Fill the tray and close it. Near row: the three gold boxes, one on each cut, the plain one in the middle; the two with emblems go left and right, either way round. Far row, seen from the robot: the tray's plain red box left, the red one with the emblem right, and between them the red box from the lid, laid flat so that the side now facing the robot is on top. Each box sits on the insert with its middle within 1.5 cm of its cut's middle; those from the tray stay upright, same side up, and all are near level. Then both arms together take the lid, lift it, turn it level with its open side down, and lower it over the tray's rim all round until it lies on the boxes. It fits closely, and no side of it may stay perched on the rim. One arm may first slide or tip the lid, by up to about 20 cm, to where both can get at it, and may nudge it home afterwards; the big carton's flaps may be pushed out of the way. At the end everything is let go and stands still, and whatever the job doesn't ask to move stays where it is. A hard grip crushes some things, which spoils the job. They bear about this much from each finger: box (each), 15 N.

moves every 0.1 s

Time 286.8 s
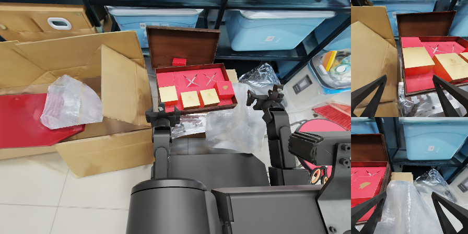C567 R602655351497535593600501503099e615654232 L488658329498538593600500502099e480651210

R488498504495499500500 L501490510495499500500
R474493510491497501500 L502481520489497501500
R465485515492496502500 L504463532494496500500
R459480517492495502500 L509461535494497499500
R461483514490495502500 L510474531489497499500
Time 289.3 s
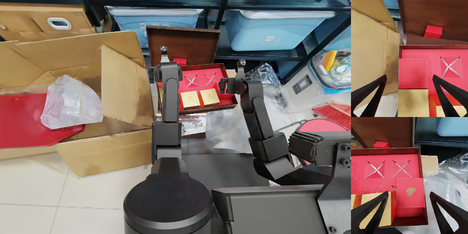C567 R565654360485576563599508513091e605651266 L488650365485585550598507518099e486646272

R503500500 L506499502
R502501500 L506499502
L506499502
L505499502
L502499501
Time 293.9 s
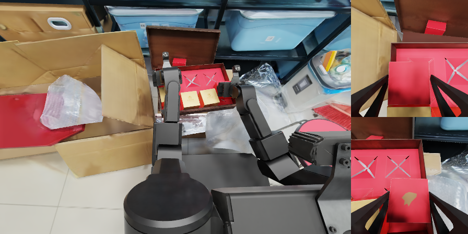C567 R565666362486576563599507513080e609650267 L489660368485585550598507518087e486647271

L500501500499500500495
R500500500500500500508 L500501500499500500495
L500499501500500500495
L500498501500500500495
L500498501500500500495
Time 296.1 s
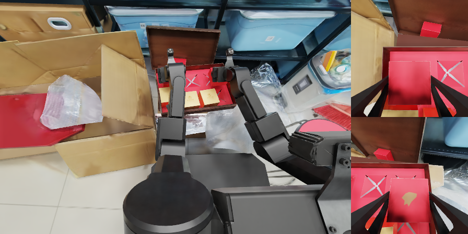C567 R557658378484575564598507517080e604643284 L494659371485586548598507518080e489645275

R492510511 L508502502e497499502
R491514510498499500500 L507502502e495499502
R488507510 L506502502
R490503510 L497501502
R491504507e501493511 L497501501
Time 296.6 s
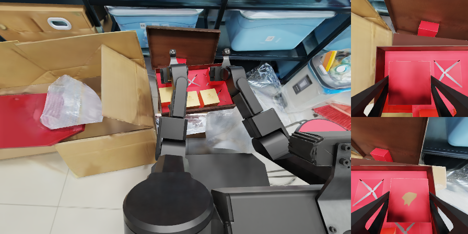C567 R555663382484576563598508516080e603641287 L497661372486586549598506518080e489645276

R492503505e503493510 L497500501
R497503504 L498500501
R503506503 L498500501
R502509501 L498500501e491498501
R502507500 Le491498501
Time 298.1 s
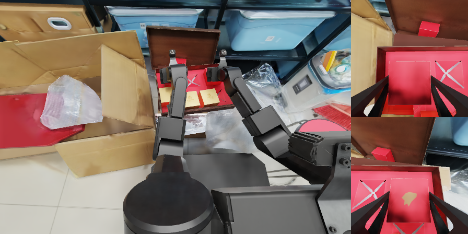C567 R552665383483576563598507518080e603639289 L496661372485586549598507518080e487644276

hold
hold
R499500500500499500514 L500499500501499500514
R499500500500499500514 L500499500501499500514
R500499500500500500510 L500499500500500500510
R499498500
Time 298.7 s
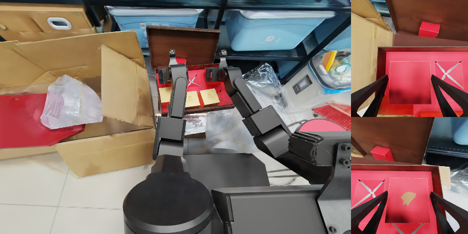C567 R553666383483576562598507518092e604639289 L496661372485586549598506518093e487644276

R498498500
R498498500
R498498500
R500482497 L502484497
R501466494 L503469494
R498459484503499501500 L501461486506500501500
R496463473504498500500 L499463477509500502500
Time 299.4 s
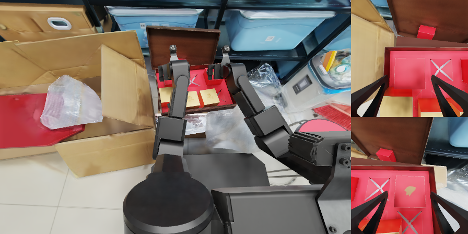C567 R553655379483577561598507518093e605639289 L497650369485585551598506519093e487645275

R491479464503497500500 L495481465509499502500
R488495459501497501500 L492499458507499502500
R491501464 L493504462505499502500
R492498466 L492504465506499501500
R492497467502498500500e506508483 L493506467506499501500
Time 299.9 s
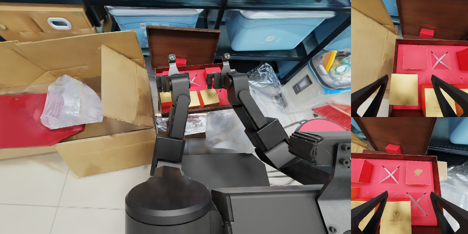C567 R549651362481576562598508520093e606644280 L496647354482577561598506521093e485650261

R490499467e507507484 L492513466503499501500
R496501478 L495510477
R497502483 L497503489e504504485
R497504484 L498501495e506503492
R495506482 L498503495
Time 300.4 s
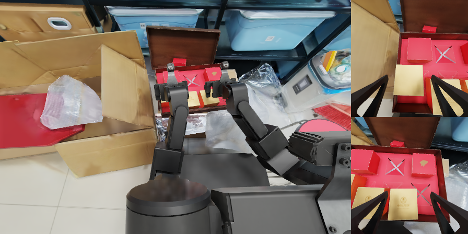C567 R547652353480575563597507522093e608647275 L494649348481575563597507521093e484653252

R496506484 L500504495
R496503487500499501500 L501504495
R496502489e503501496 L501505495
R497503489e503501497 L501504496
R498503490 L501502498
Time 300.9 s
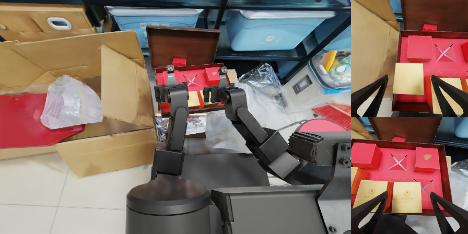C567 R545653349480575562597507523093e608648273 L494650346481576562597507522093e485653251

R499503490
R498504490
R500502494
R501501497
R501500497
R501501497
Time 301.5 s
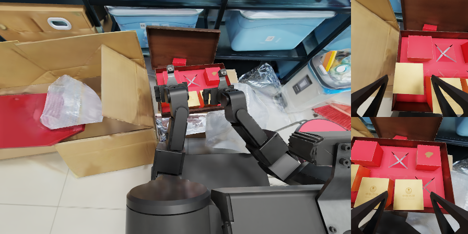C567 R545654347479576562597508523093e608648272 L494650346481576562597506522093e485653251

R501501497
R501502498
hold
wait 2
R499508501500499499500 L499508500501501501500
R498515502 L498515500501502500500
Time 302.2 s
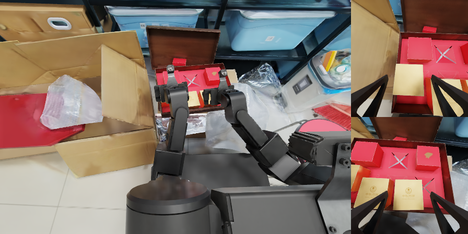C567 R545654347479574564597508523093e608649271 L494650347481574565597506521093e485653250

R498517500 L498517498
R498520499497499499500 L496516500497501501500
R497517500 L495514502
R498517500 L496515501498502501500
R498516500 L496515499498502500500
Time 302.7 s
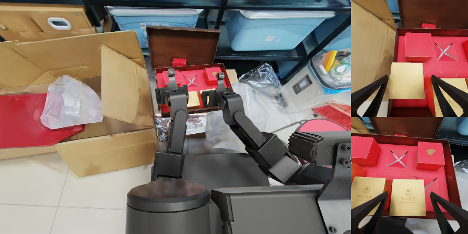C567 R544659347479574564597507523093e608649269 L495655347483574565598506519093e485654248

R498513499 L494512499
R498512500 L492512500
R497512500 L492512501
R498514500 L492513501
R497511499 L492511500
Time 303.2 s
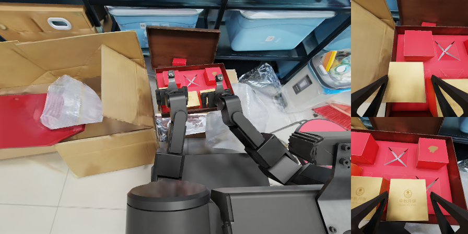C567 R544663348480574564597506523093e608649269 L495657347484574566598505519093e486654246

R498508499 L492510500497500501500
R497505499 L493510499497500501500
R497505499 L493509499497500502500
R497505499 L493510499497500502500
R498505499 L493509500497500502500
R498504500 L493509500497500501500
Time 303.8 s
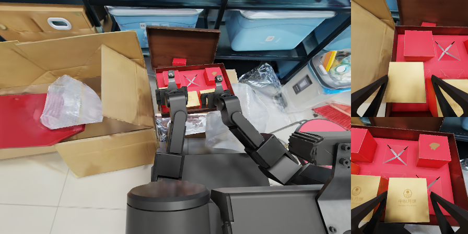C567 R544664348480575563597506523093e608649269 L495657347484574566598505519093e485654246

R499502500 L493509500
L493509500
L493509500497500502500
L493509500497500502500
R498499500 L493509499497500502500
R496499499 L493509499
R496499500500500501495 L493509500
R496499500500500501495 L493509500
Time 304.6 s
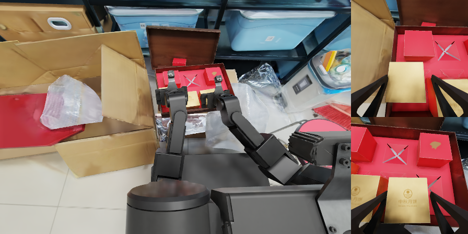C567 R544665348480576562597507524090e608649269 L495657347484574566598505518093e485654246

R497499500500500500495 L493509500
R497499499500500500495 L493509500
R497499500500500500495 L493509500
R497499500500499501495 L493509500
R498499500500500500495 L493509500
